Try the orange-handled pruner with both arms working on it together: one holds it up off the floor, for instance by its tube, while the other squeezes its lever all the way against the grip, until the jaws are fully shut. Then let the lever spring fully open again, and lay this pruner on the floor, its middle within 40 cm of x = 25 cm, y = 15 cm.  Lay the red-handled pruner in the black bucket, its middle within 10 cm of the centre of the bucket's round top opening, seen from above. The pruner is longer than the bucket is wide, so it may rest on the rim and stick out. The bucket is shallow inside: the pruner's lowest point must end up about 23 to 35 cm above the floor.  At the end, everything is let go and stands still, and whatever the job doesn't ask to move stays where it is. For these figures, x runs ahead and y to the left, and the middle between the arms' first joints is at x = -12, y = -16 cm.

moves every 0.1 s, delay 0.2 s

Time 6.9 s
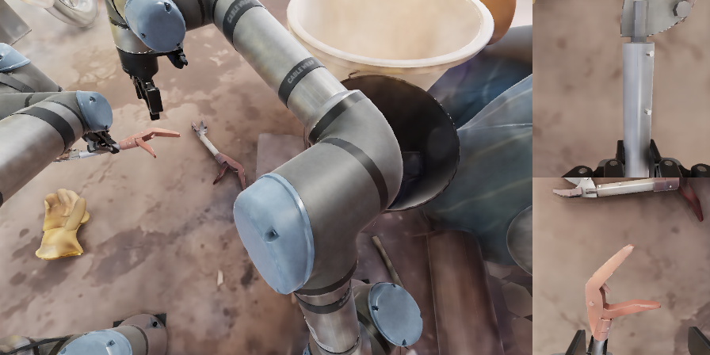C562 R424625359477596486552500415088 L389656350516599506464500593022

R446551505496510508500 L493500503
R466538501498506505500 L497501502
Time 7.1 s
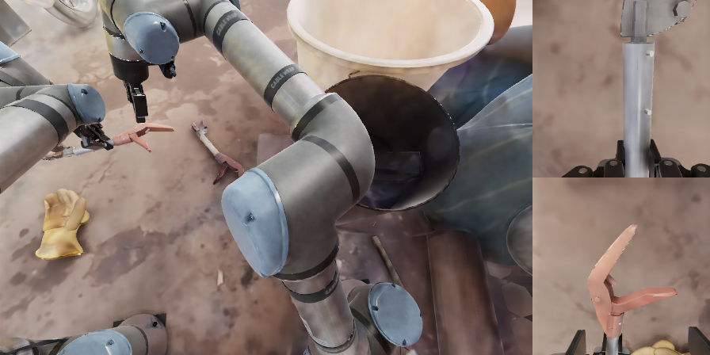C562 R414632361470594485545500411088 L387655352516598506461500592022

R480525499499503502500 L498501501
R489516499
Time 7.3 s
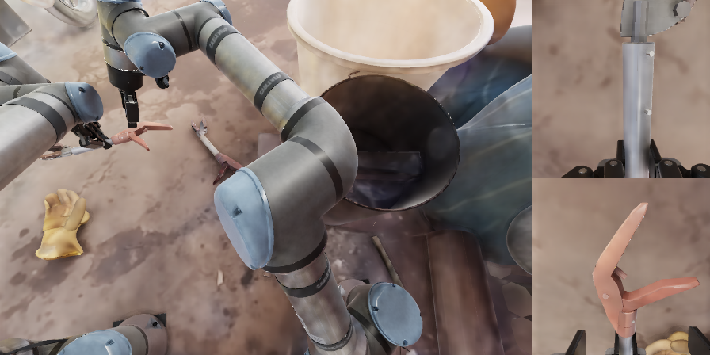C562 R408637361467593485541500409088 L386655352516598507461500592022

R495509499
R497505499
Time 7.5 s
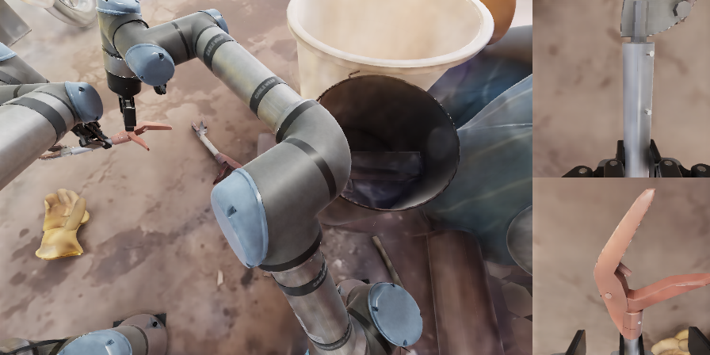C562 R406640361466593485540500408088 L386655352516598507460500592022

R498502500
hold
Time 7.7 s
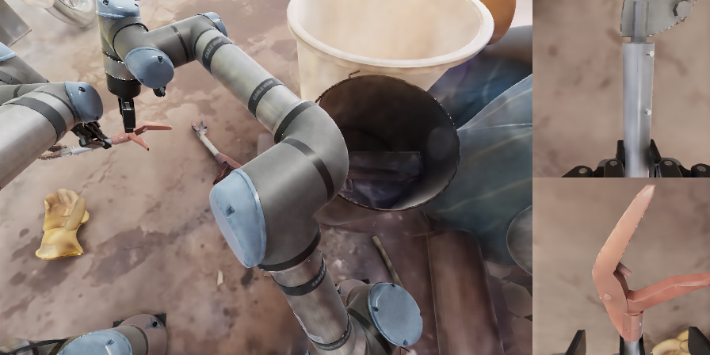C562 R405641361466593485540500408088 L386656352516599506460500592022

hold
hold
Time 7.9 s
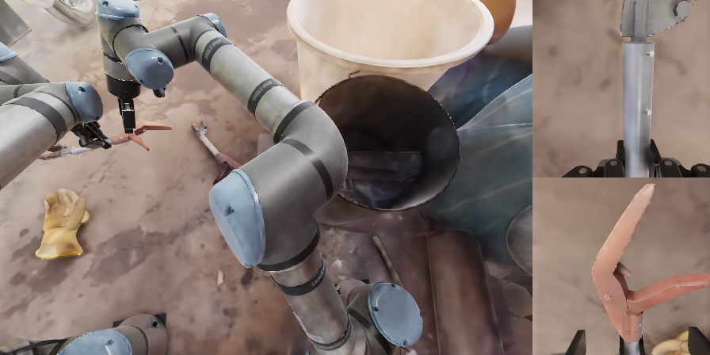C562 R405642361466593485540500408088 L386656352516599506460500592022

hold
hold
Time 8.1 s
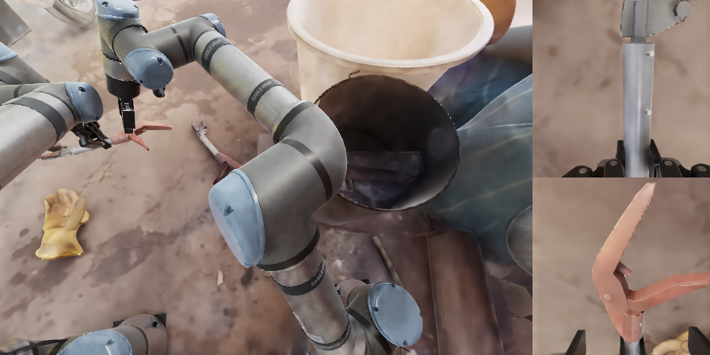C562 R405641361466593485540500408088 L386656352516599507460500592022

R497509498
R494519497
R489532494499501500500
R485544492
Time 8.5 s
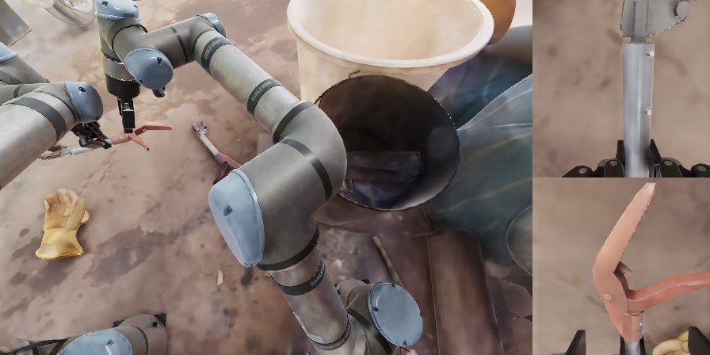C562 R404642361466593485540500408088 L386656352516599507460500592022

R483547492
R482548491
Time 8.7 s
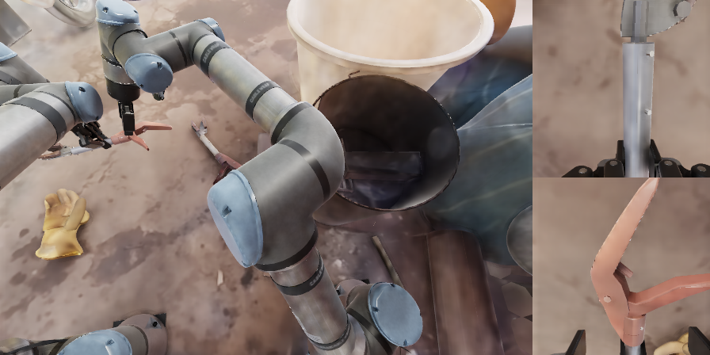C562 R403646360466593485540500408088 L386656352516599507460500592022

R486540493
R490532495
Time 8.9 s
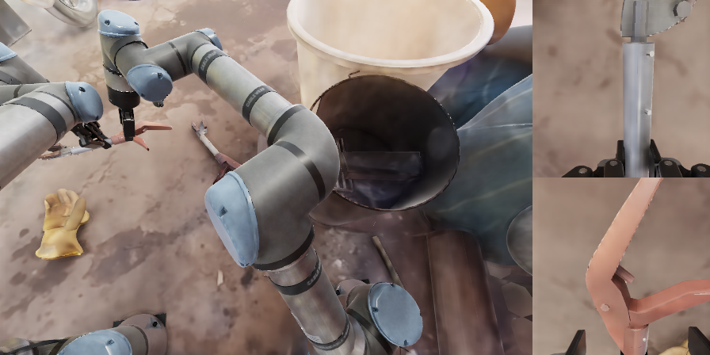C562 R401652359466593485539499408088 L386656352516599506460500592022

R501521500
R510512505
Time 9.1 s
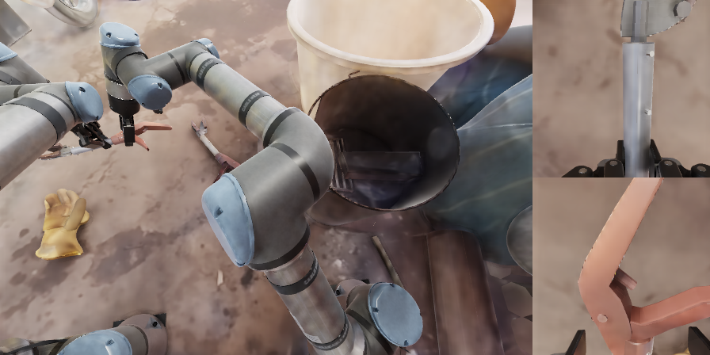C562 R399657359466593485539499408088 L386656352516599506460500592022

R520505510
R528501515
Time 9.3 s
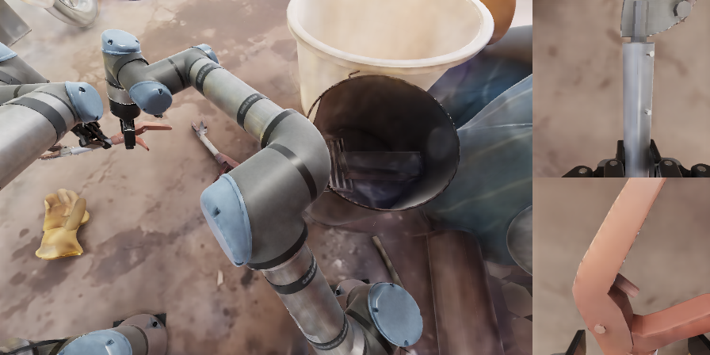C562 R399659358466593485539499408088 L386656352516599507460500592022

R532495518500500501495
R535493521500500501495
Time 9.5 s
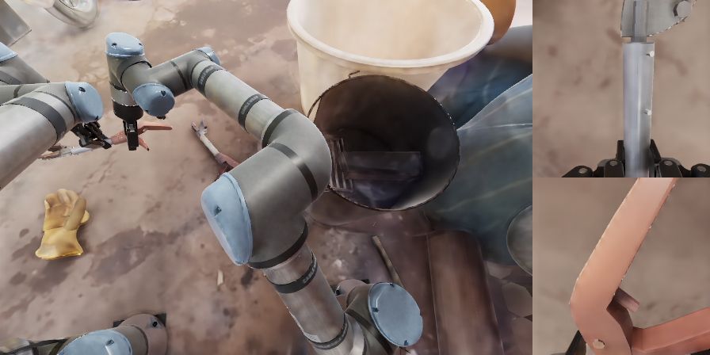C562 R402660359466593484539499408088 L386656352516598507460500592022

R531491521500500501484
R526490520500500500484
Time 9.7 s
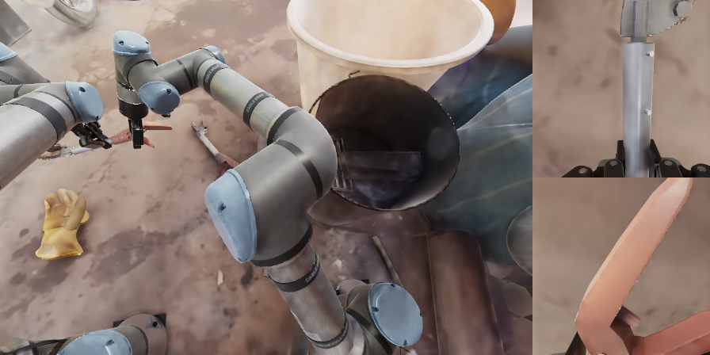C562 R405660362466593484540499408088 L386656352516598507461500592022

R518492515500500500460
R511494510500500500460
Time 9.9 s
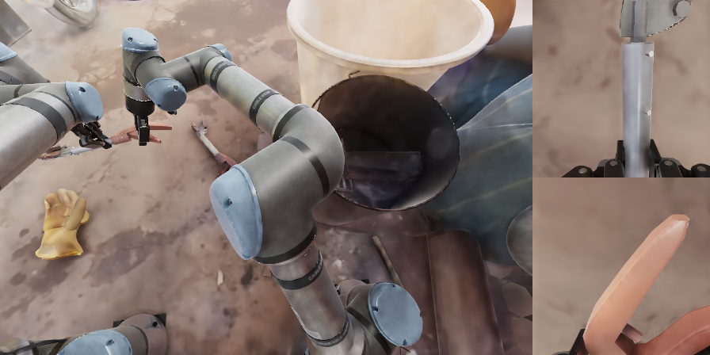C562 R409659364466593484540499408082 L386656352516598507461500592022

R507495506500500500460
R504495504500500500460
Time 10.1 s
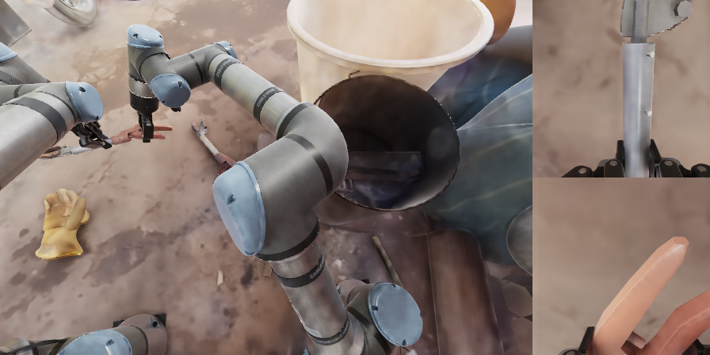C562 R411658365466593484540498408072 L386656352516598507461500592022

R502496502500500500460
R502496502500500500460
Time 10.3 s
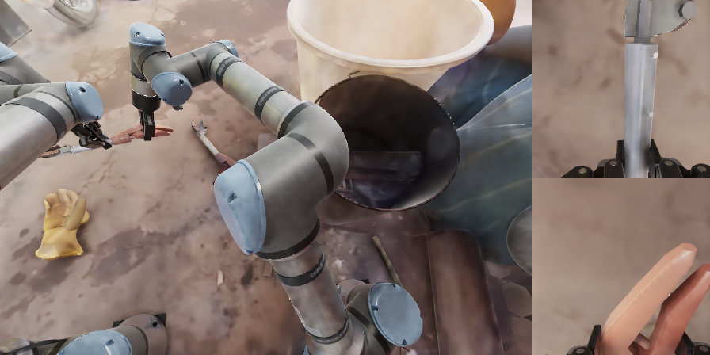C562 R411658366466593484540498408063 L386656352516598506461500592022

R502497502500501500460
R502498502
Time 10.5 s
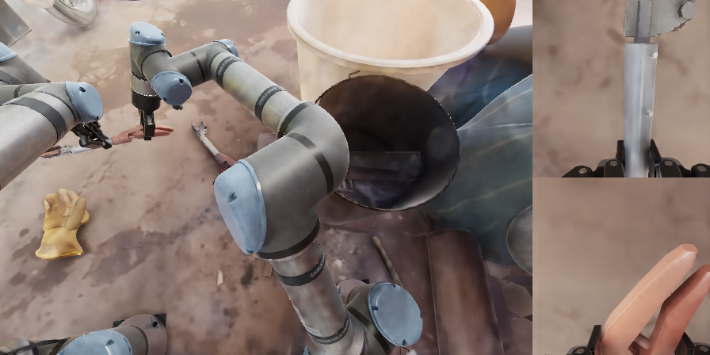C562 R411658366466593483540498408063 L386656352516598506461500592022

R502498502
R502498502
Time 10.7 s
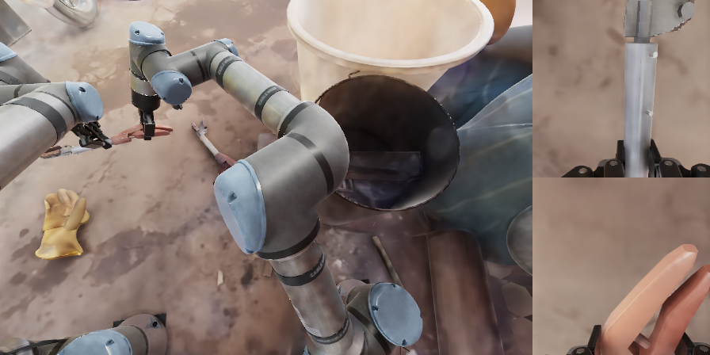C562 R411658366466593483540498408063 L386656352516598506461500592022

R502498502
R502498502
R502498502
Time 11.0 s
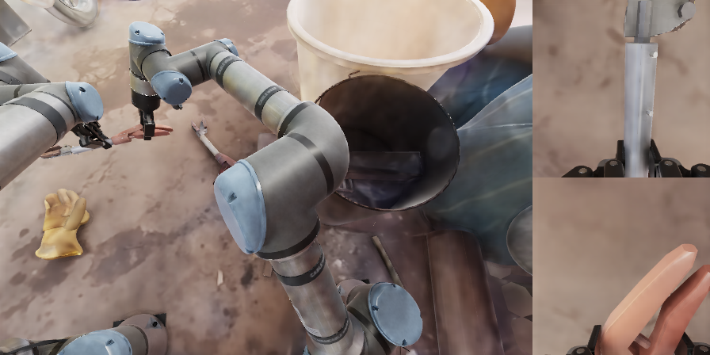C562 R411658366466593483539498408063 L386656352516598507461500592022

R502498502
R502498502
R502498502
R502499502
R502499502
R502499502
R502499502501500501520
R501500501502500501520
R495502496502500501525
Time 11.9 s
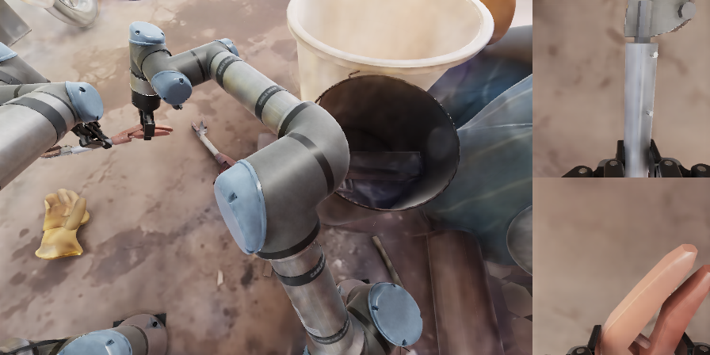C562 R411658366466593484539498408063 L386656352516598507461500592022

R489503491501500500525
R480502486501500500520
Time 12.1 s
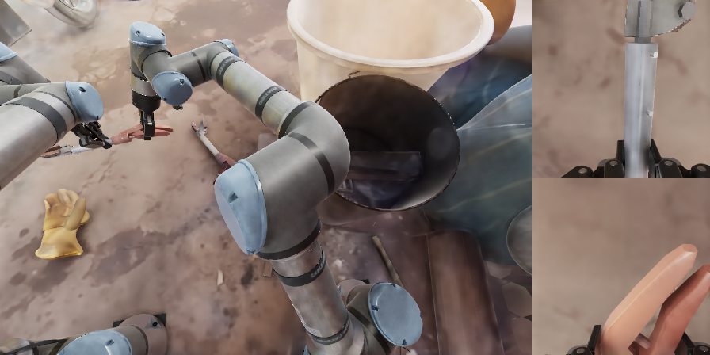C562 R411658366466593484539499408067 L386656352516599506461500592022

R473501481500499500505
R468500481
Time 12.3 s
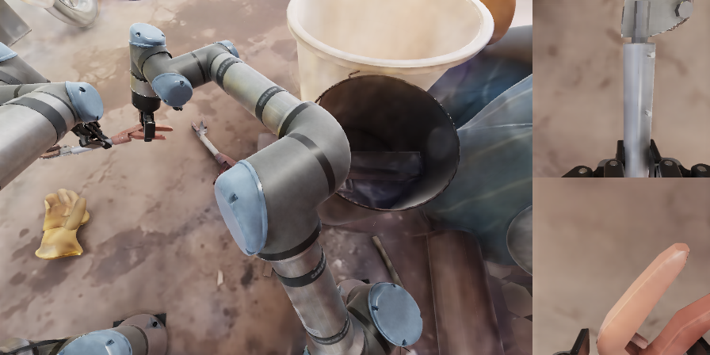C562 R410658365466593485539499408087 L386656352516599507461500592022

R466498481
R475488486
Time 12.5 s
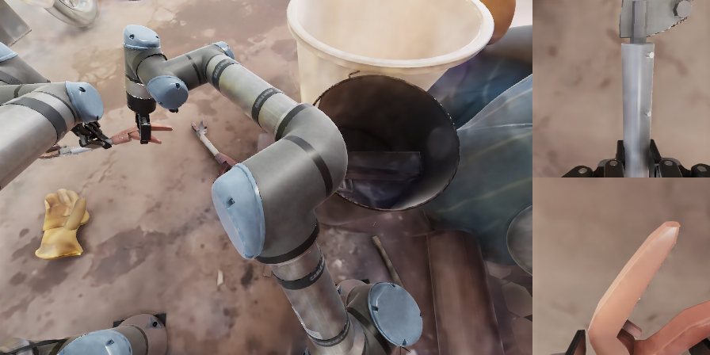C562 R407658363466593485539499408088 L386656352516599507460500592022

R484478492
R497466498 L501514500
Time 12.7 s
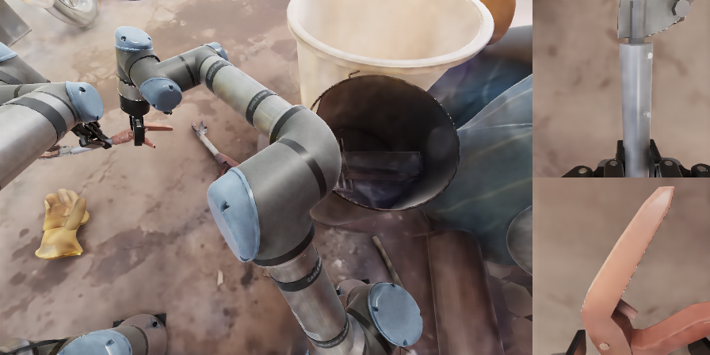C562 R403657361466593484540499408088 L386656352516599507460500592022

R507457502 L501527500501500499490
R522457505500492499500 L501551500501500498490
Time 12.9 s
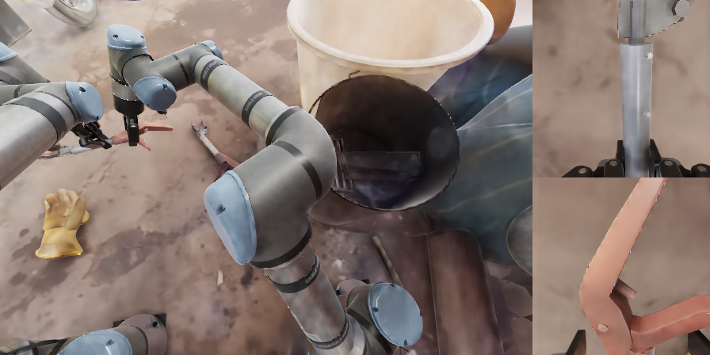C562 R401654360466593484540499408088 L386656352516599506460500592022

R535458508500484499500 L501570500501500497490
R547477507500472499500 L500576500501500497490
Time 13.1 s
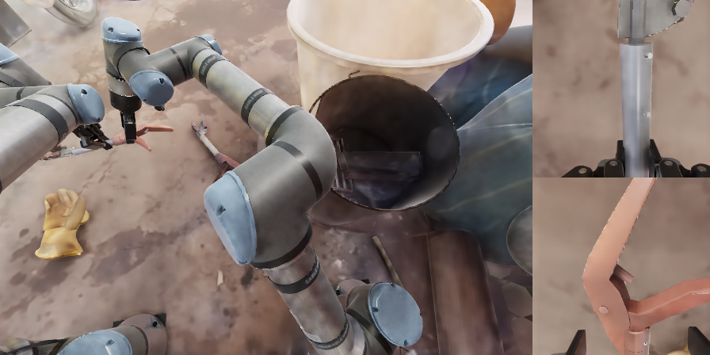C562 R402650360466593484540499408088 L386659352516598507460500592022

R554496505500462498500 L500576500501500497490
R559511504500455498500 L500564499
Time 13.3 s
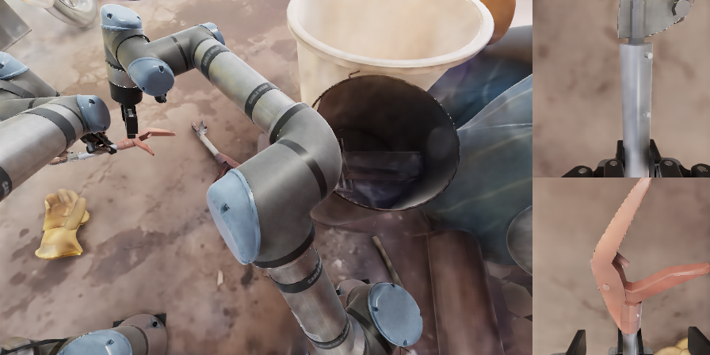C562 R407645361468593482547499412088 L386668352517598507460500592022

R562522503501451498500 L501552499
R563528503501449497500 L501541499
